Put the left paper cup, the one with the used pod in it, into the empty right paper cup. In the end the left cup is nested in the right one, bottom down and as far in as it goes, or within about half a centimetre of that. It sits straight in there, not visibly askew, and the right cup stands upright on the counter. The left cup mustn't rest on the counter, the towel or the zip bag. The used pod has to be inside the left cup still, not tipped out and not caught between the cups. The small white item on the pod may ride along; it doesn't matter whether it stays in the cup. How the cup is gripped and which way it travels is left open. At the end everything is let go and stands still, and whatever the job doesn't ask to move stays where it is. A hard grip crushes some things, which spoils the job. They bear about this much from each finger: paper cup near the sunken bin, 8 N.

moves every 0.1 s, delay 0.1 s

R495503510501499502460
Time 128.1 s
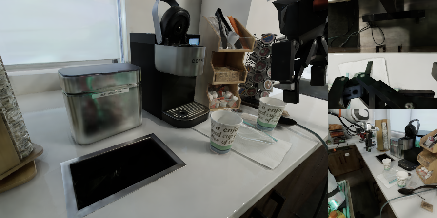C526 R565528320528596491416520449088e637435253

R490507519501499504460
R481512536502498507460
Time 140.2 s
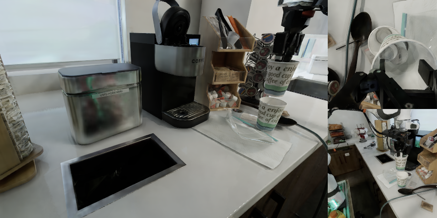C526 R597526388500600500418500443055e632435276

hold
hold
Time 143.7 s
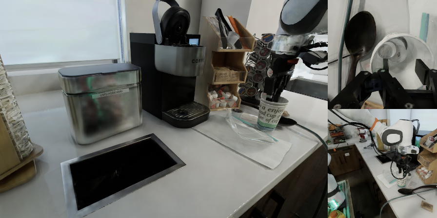C526 R600559391501600499418500443045e628439289

R500500500
hold
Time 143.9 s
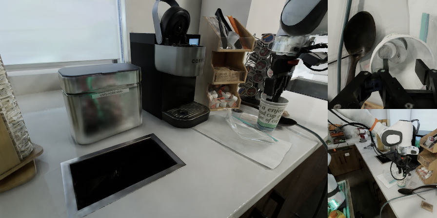C526 R600559391501600499418500443045e628439289

hold
R499492500500500500500
R499484500501500501500
R499469500
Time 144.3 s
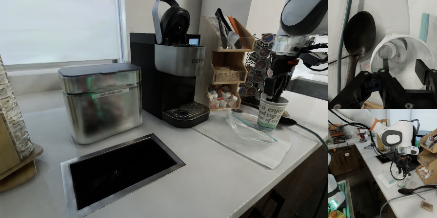C526 R600559391501600499418500443046e628439289

R499455499
R500445497
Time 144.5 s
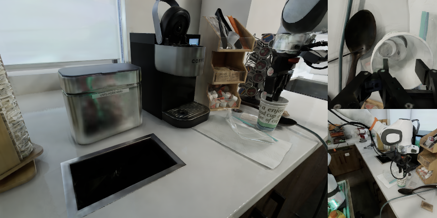C526 R600556391500600500418500443046e628438287

R500440496
R500447496499500499540
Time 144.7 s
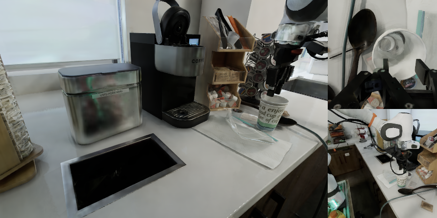C526 R600549392499600501418500443046e630437284

R501456496499500499540
R501472496498500499539
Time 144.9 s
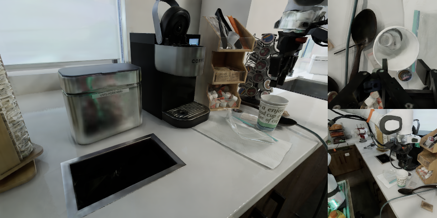C526 R600541392499600502418500443052e631436281

R501484497498500498531
R501492497498500498522
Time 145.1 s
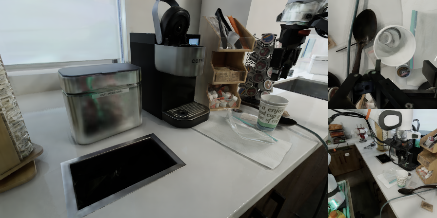C526 R600537391498600502418500443070e631436280

R501495498498500498513
R501496498
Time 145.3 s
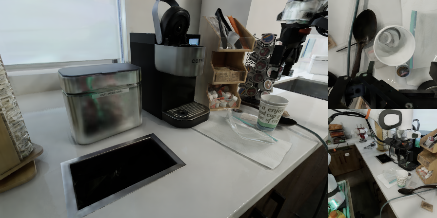C526 R600537391499600501418500443086e631436280

R501495498
R500496499
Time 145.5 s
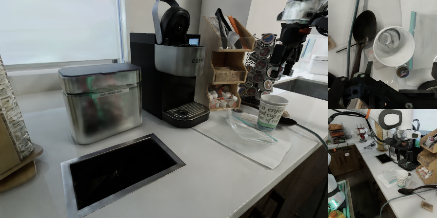C526 R600537391499600501418499443088e631436280

R500497500
hold
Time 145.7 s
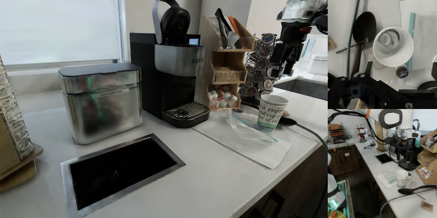C526 R600536391499600500418499443088e631436280

hold
hold
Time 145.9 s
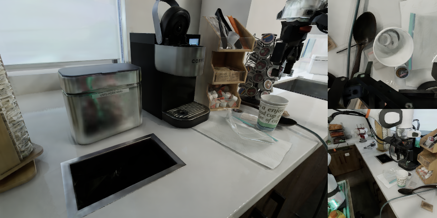C526 R600535391499600500418499443088e631436280

hold
hold
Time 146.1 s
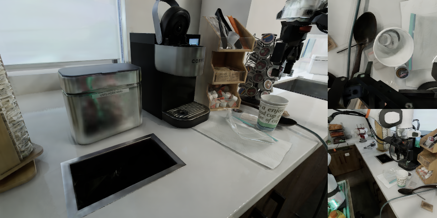C526 R600535390500600500418500442088e631436280

hold
hold
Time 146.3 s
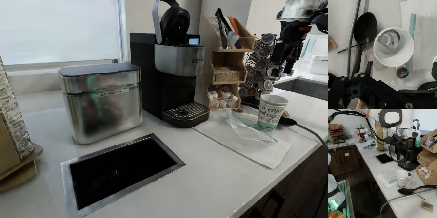C526 R600536390500600500418500443088e631436280

hold
hold
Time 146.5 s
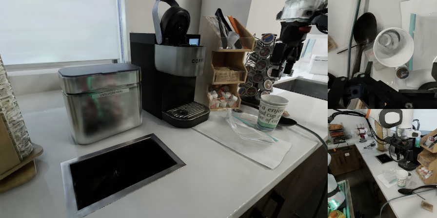C526 R600536390500600500418500443088e631436280

hold
hold
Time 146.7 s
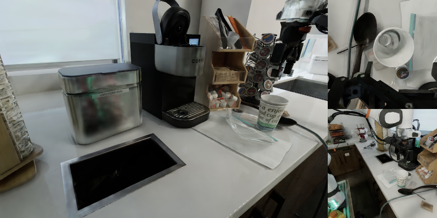C526 R600536391500600500418500443088e631436280

hold
hold
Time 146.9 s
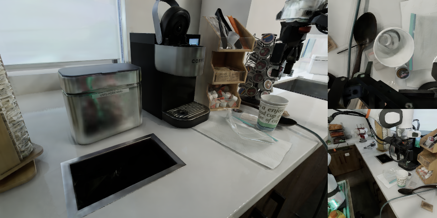C526 R600536391500600500418500443088e631436280

hold
hold
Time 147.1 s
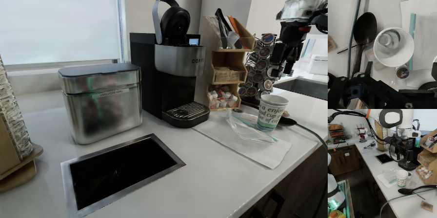C526 R600536391500600500418500443088e631436280

hold
hold
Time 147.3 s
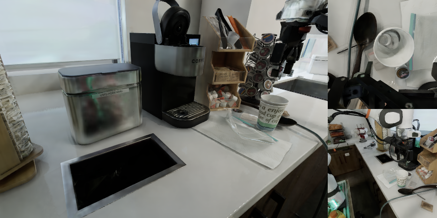C526 R600536391500600500418500443088e631436280

hold
hold
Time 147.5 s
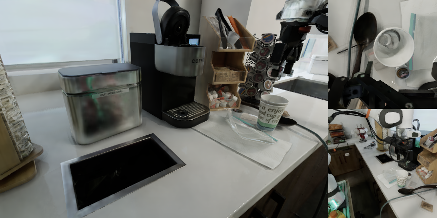C526 R600536391500600500418500443088e631436280

done
